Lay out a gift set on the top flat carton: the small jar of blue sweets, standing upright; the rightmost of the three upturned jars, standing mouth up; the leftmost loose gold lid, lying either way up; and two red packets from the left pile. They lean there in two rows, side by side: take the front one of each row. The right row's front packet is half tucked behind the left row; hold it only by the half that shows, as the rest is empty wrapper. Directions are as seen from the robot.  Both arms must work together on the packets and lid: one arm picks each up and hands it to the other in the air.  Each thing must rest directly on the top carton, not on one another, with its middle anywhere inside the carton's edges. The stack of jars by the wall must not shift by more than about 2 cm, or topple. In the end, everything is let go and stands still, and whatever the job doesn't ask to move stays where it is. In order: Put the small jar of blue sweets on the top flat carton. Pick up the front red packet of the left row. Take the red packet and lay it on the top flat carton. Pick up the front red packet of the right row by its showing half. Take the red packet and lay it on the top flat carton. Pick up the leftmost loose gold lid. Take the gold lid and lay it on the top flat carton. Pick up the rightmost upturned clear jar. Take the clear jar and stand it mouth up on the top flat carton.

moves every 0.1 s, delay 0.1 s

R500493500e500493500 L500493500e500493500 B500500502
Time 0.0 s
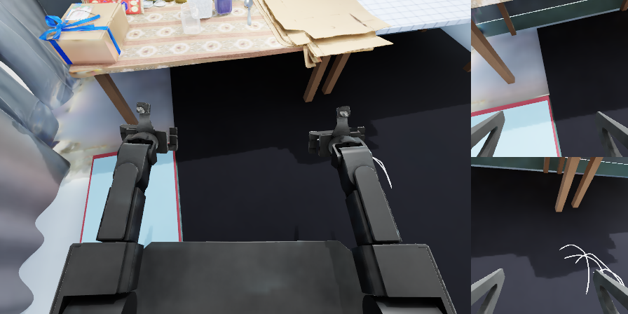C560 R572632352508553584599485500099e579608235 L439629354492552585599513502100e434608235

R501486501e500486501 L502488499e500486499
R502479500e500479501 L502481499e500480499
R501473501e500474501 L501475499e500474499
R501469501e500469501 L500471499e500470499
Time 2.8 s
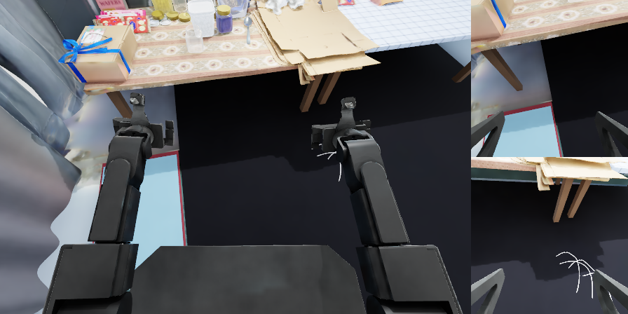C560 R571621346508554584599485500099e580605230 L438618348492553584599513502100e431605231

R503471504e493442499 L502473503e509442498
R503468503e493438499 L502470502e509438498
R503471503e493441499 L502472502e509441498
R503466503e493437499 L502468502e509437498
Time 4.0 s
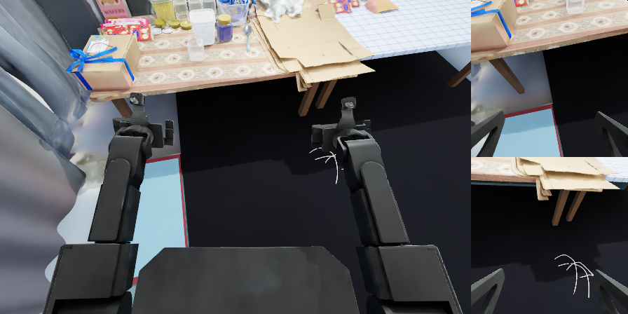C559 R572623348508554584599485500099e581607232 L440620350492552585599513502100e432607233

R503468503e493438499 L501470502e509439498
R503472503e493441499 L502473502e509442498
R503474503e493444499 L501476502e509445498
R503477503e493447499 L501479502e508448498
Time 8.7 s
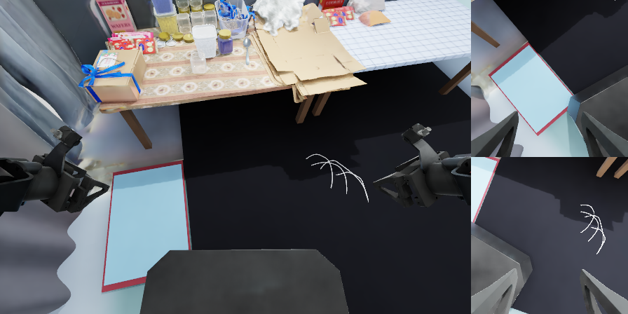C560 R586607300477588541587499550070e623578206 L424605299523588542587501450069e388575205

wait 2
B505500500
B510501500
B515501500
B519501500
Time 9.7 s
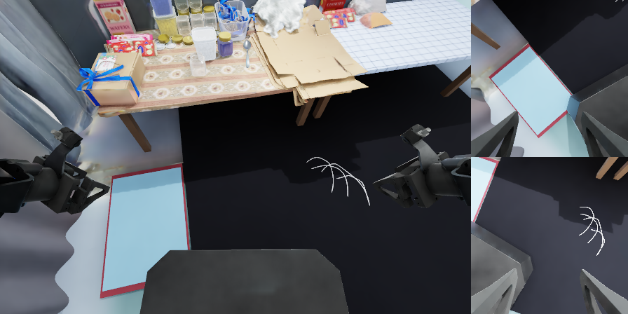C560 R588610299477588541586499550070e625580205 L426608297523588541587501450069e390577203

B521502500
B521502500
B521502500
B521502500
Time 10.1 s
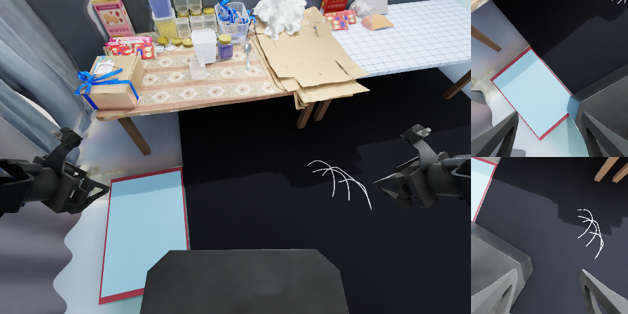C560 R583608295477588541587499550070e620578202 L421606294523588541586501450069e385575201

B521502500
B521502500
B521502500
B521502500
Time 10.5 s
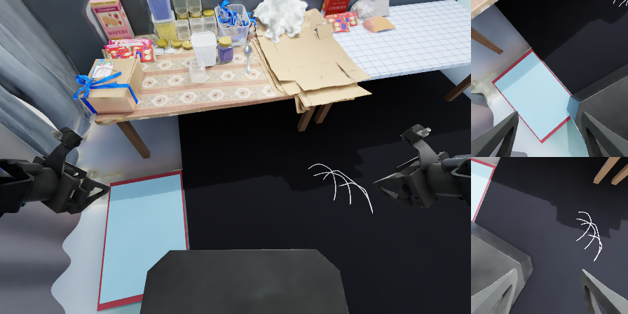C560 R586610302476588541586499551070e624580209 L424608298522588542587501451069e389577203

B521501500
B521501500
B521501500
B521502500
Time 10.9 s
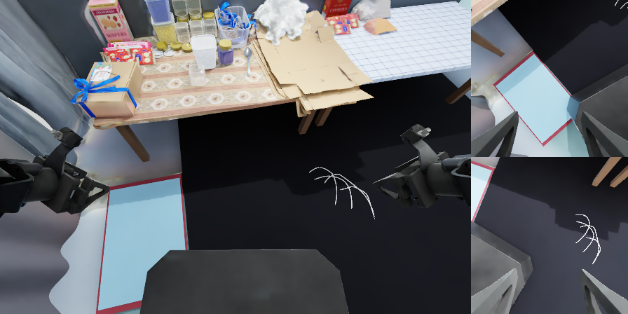C560 R586610300476588541586499551070e624580207 L424608296522588542587501451069e390577202

B521502500
B521502500
B521502500
B521502500
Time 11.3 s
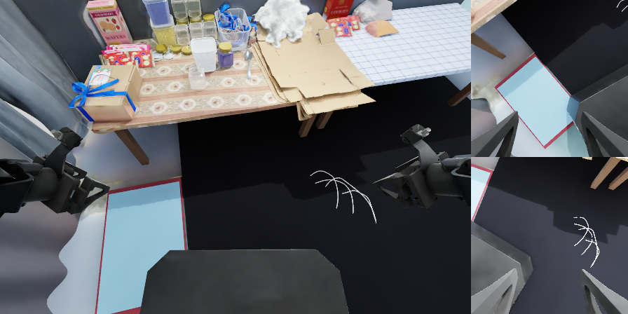C560 R585609303477588541586499551070e623579210 L423607300523588541587501451069e388576206

B521502500
B521502500
B521502500
B521501500
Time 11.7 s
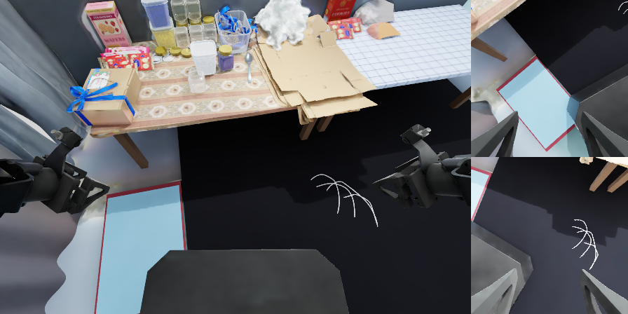C560 R586608300477588541587499550070e623578207 L424606299523588541587501450069e388575205

B521501500
B521501500
B521502500
B521502500
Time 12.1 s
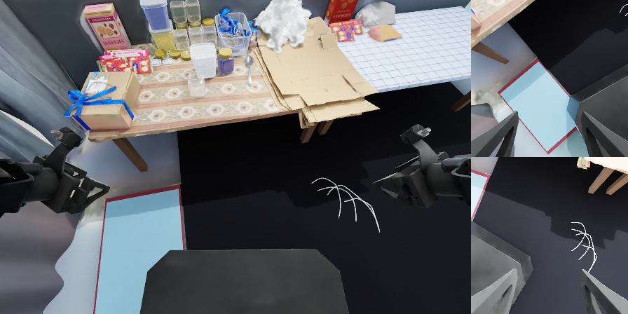C560 R586606303476588541586499551070e624577210 L424605299522588542587501451069e390574205

B521502500
B521502500
B520502500
B520502500
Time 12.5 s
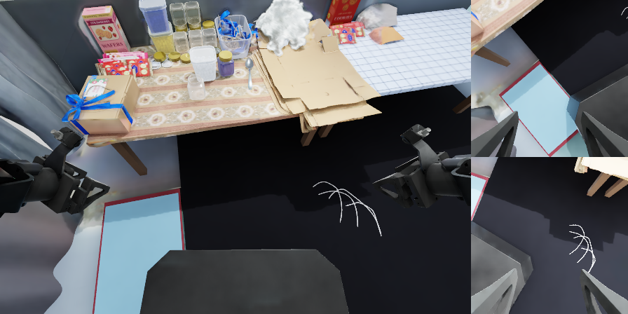C560 R586609300477588541587499550070e623579207 L424607299523588541587501450069e388576205

B520502500
B521502500
B521502500
B521501500
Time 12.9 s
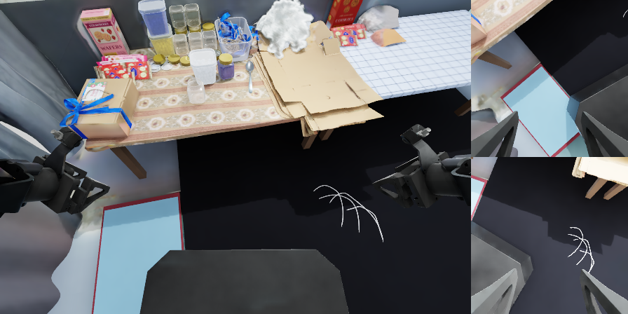C561 R582612299477588541586499551070e619582206 L420610296523588541587501451069e385579202

B521501500
B521501500
B521502500
B521502500
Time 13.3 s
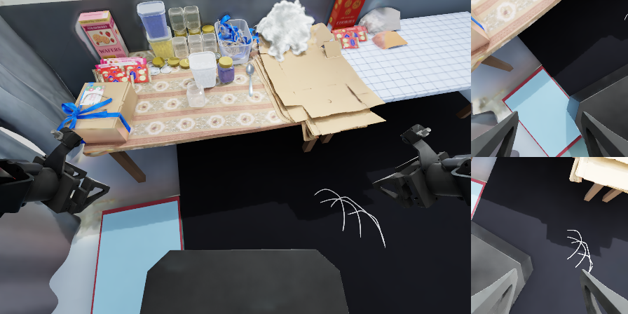C560 R586610301477588541586499551070e624580208 L424609298523588541587501451069e389578203

B521502500
B521502500
B521502501
B521502500
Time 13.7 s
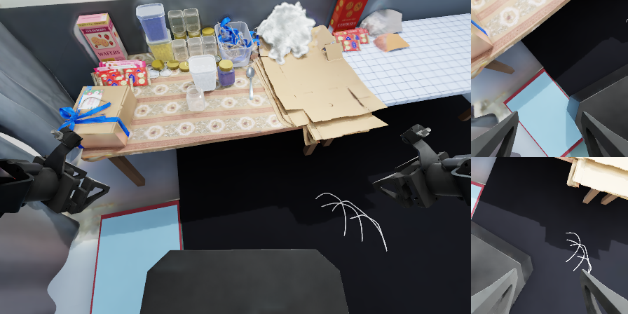C560 R585609300476588541585499552070e624579208 L423607295522588542588501452069e390576201

B521502500
B521502500
B521502500
B521501500
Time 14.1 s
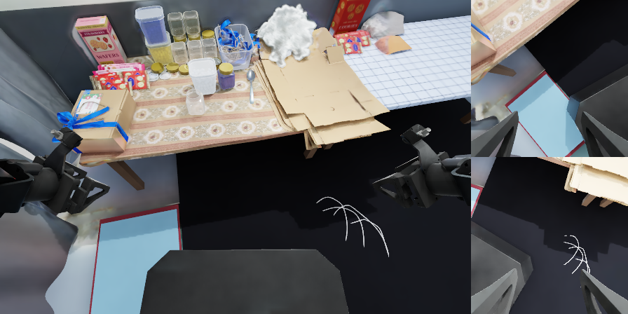C561 R583613299477588541586499551070e620583206 L420611296523588541587501451069e386580201

B521501500
B521501500
B521502500
B521502500
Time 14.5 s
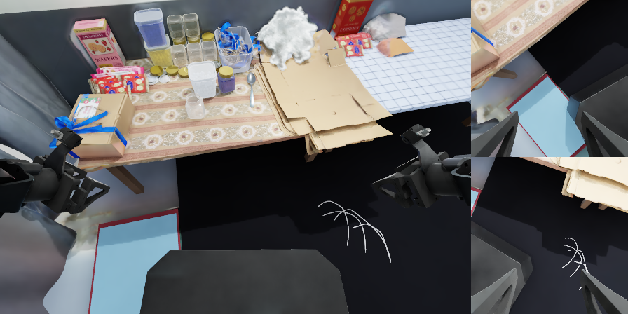C560 R585607299477588541587499550070e622577206 L423605298523588541587501450069e387574204

B521502500
B521502500
B521502500
B520502500
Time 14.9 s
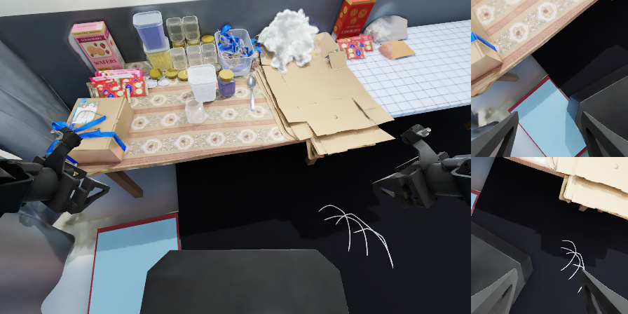C560 R582608298476588541586499551070e620578205 L420606294522588542587501451069e386575199

B520502500
B520502500
B521501500
B521501500
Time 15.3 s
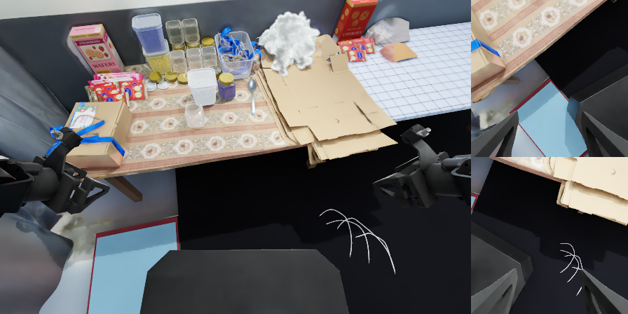C560 R586610301477588541586499551070e624580208 L424608297523588541587501451069e389577203

B521501500
B521502500
B521502500
B521502500
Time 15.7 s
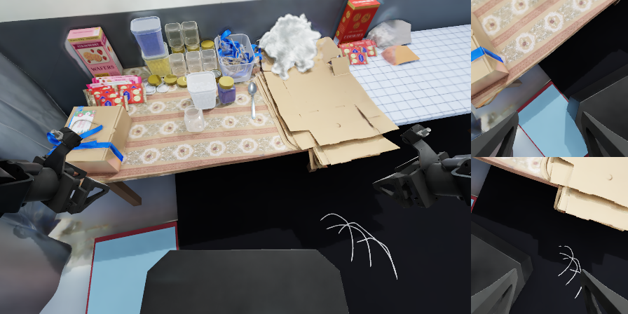C561 R587610300477588541586499551070e624580207 L425608297523588541587501451069e390577203

B521502500
B521502500
B521502500
B521502500
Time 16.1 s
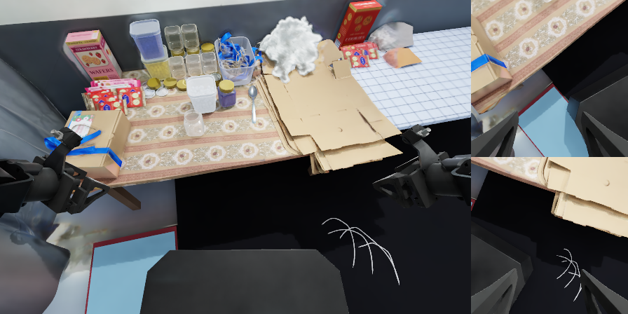C560 R585606305476588541586499551070e623576213 L423605302523588541587501451069e388574208

B521502500
B521502500
B521501500
B521501500
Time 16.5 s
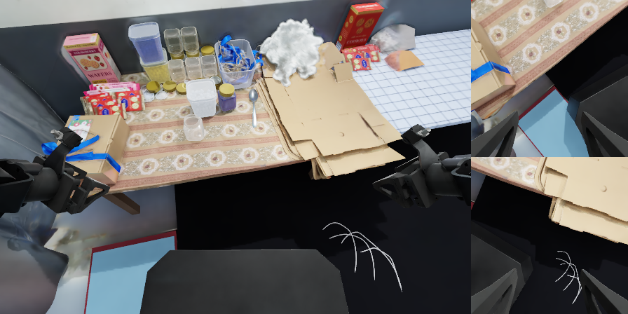C560 R585609299477588541586499551070e623579206 L423607295523588541587501451069e388576201

B521501500
B521502500
B521502500
B521502500
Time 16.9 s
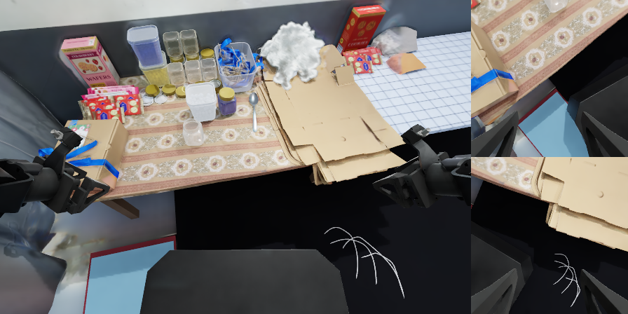C560 R585608300477588541586499551070e622578207 L422606296523588541587501451069e388575202

B521502500
B521502500
B521502500
B520502500
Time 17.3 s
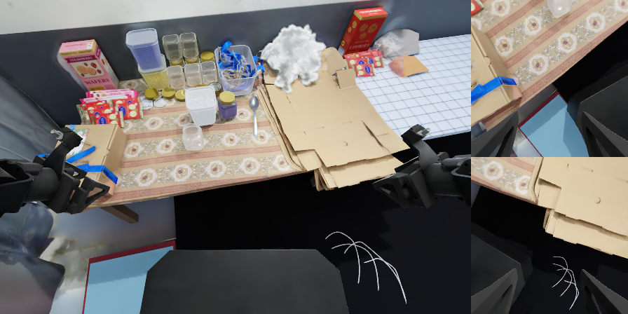C560 R586609301477588541586499551070e623579208 L424607298523588541587501451069e389576204

B520502500
B520502500
B521501500
B521501500
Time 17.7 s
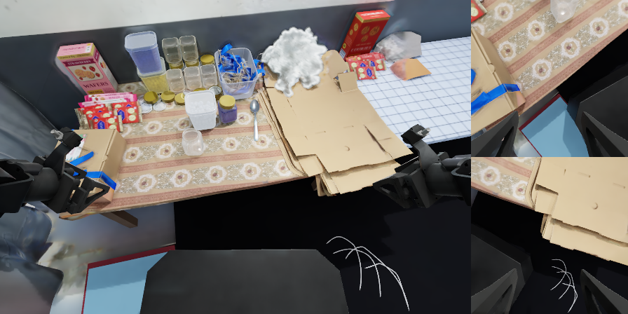C560 R584612298477588541586499551070e623582205 L422610294523588541587501451069e388579200

B521501500
B521502500
B521502500
B521502500
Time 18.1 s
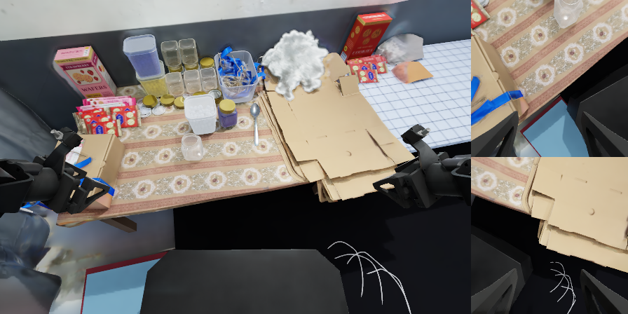C560 R583609297477588541587499550070e620579204 L421607295523588541587501450069e386576202

B521502500
B521502500
B521502500
B521502500
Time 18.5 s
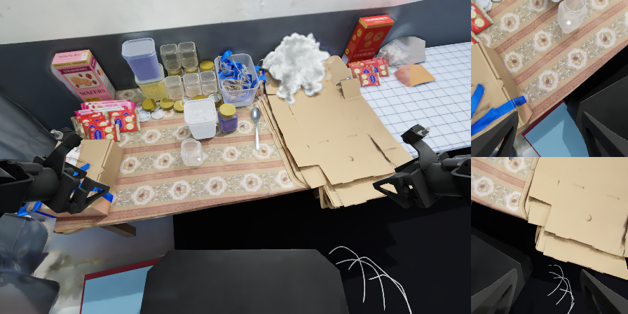C560 R585610301477588541586499550070e622580208 L423608298523588541587501450069e388577204

B521502500
B521501500
B521501500
B521501500
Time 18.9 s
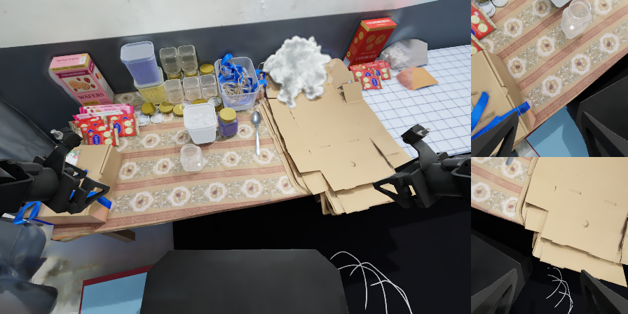C560 R586609300476588541586499551070e625580207 L424608296522588542587501452069e390577201

B521502500
B521502500
B521502500
B521502500
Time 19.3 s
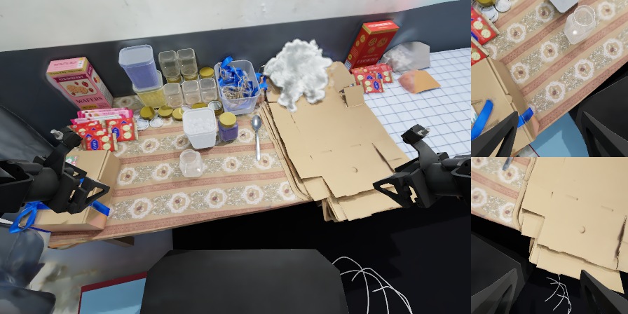C560 R586612303476588541586499551070e625582210 L424610298522588542587501452069e390579204

B521502500
B521502500
B521502500
B520502500
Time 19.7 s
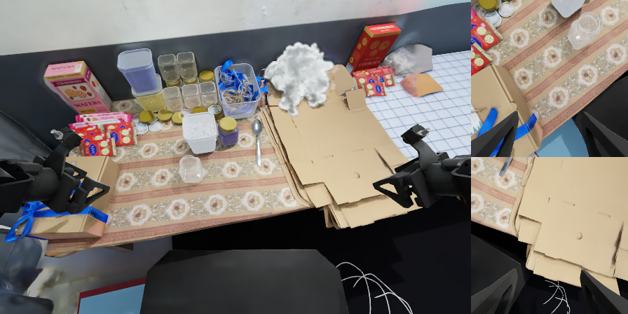C560 R584609301477588541586499550070e622579208 L422607299523588541587501451069e387576205

B520502500
B520501500
B521501500
B521501500
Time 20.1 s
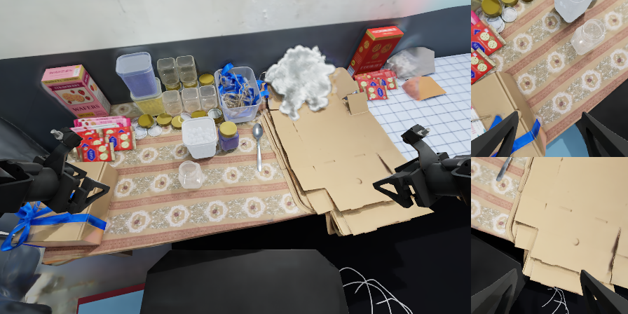C559 R589607302477588541586499551070e626577209 L426605299523588541587501451069e392574205

B521502500
B521502500
B521502500
B521502500
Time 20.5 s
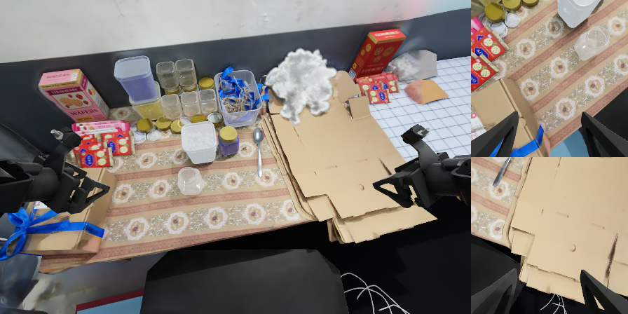C560 R586611299477588541587499550070e622581206 L423609298523588541587501450069e388578204

B521502500
B521502500
B521502500
B521502500
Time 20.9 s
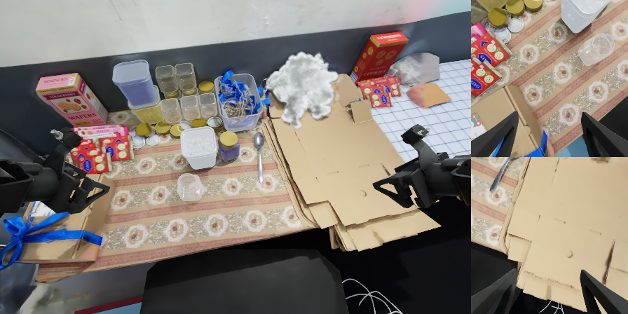C560 R586608301477588541586499551070e624578208 L424606298523588541587501451069e390575204

B521501500
B521501500
B521501500
B521502500
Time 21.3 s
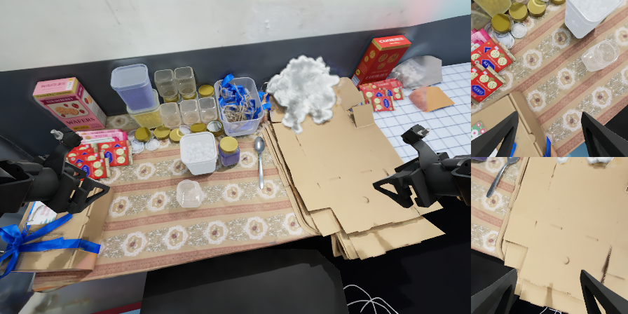C559 R585608301477588541587499550070e622578207 L423606299523588541587501450069e387575205

B521502500
B521502501
B521502500
B521502500
